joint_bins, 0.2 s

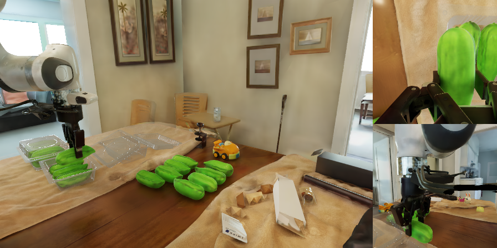R joints 42 11 0 -128 -1 138 41, 409 358 136, 0 0 -100, -3 100 0, 49. Camera 201 -448 435, 64 72 -27, 75 -66 -2

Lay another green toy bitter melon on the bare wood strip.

117 126 128 126 128 128 87 27
